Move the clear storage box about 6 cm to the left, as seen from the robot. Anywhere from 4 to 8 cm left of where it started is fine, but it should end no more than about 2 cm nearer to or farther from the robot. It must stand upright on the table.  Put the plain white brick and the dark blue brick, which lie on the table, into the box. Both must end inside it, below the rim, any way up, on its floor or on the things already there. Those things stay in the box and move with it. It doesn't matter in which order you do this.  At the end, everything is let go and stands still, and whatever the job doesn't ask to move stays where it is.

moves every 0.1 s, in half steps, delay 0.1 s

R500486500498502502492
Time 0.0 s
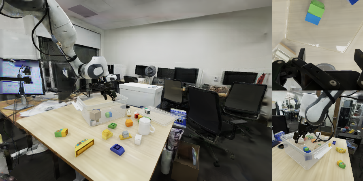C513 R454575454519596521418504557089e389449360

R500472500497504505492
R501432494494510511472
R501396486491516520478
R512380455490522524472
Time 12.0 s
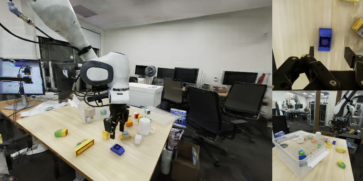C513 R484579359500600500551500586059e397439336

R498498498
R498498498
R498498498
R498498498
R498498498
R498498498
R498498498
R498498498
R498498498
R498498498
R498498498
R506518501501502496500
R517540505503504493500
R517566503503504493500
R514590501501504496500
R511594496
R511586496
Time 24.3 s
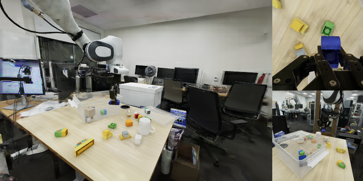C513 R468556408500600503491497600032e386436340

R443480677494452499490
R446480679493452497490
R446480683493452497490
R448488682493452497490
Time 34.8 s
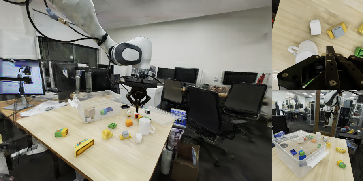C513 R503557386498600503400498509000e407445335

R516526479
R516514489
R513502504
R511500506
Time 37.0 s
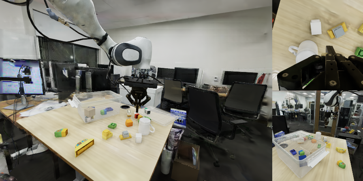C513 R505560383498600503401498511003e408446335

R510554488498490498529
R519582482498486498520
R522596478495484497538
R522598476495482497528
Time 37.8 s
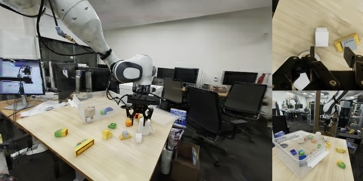C513 R508579380498600501400498501057e414453338

R511500494498494498500
R509498494
R507500493
R505502493
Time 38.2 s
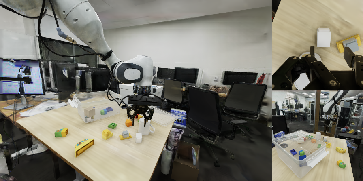C513 R509579380499600501400499500057e415454338

R503502493
hold
hold
hold
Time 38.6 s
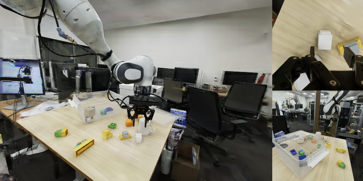C513 R510579379499600500400499499057e415454337

hold
hold
hold
hold
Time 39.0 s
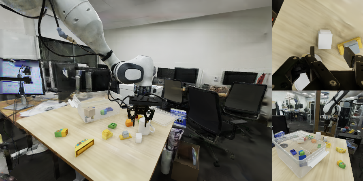C513 R510579379499600500400499499057e416455337

hold
R509520502501502496500
R517542505503502493500
R519566503503502493500
R514584499503502495500
R510576500
R509562502
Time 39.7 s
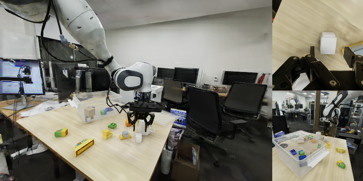C513 R510589378501600500400501499057e419458338

R509546504
R509534504
R509530504
R507530505
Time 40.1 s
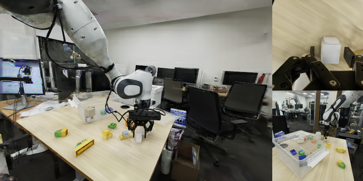C513 R511596378501600501400501499057e421462339

R507530505
R505530503
R502516502500500500460
R500504500500500500460
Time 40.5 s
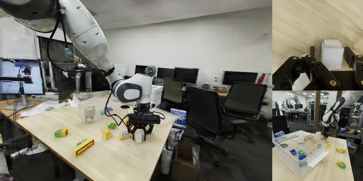C513 R510600378500600500400500499053e423464340

R498494500500500500460
R496488499498500502460
R493488497498500502468
R493490497498500502468
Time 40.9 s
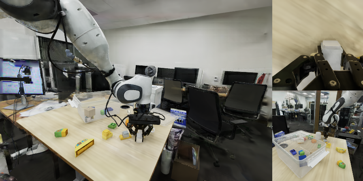C513 R510600378500600500400500499032e423465340

R493490497498500502468
R493492497
R493492497
R495492497
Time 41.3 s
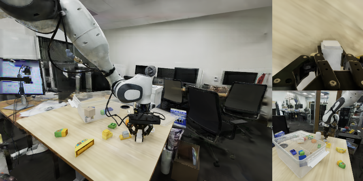C513 R510600378499600500400500499032e423465340

R495492497
R496492499
R496492499
R498494498
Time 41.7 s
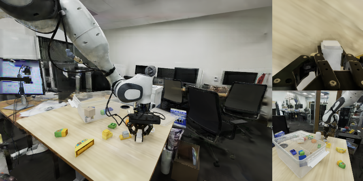C513 R510599378499600500400499499032e423465340

R498496498
R498500498
R496502499
R496502499
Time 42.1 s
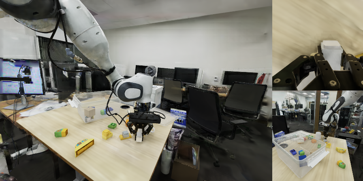C513 R510599378499600500400499499032e423464340

R496502499
hold
hold
hold
hold
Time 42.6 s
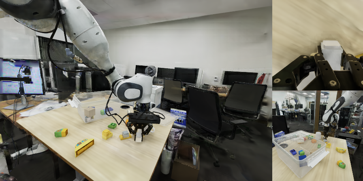C513 R509599378499600500400499499032e422464340

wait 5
R504488497
R504476499
R502458500
R500446498
R495436497
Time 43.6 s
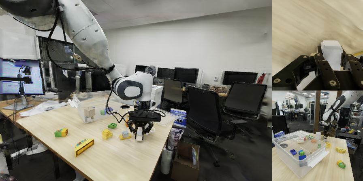C513 R511595379500600500400500499032e421462339

R493430495
R489402498500498502490
R487378498
R476354511498494502490
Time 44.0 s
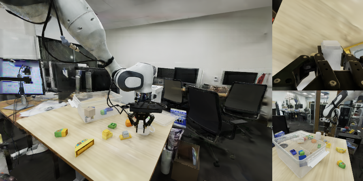C513 R511582379501600501400501499032e416455337

R462338523498492502490
R434350551498492502490
R412368575498492502490
R388408598499494504490
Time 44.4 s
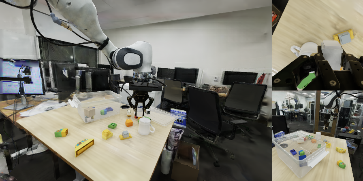C513 R506559385501600501400501495032e407446336

R376442612499496504490
R371474617498496502490
R372492619
R376500619498498502490
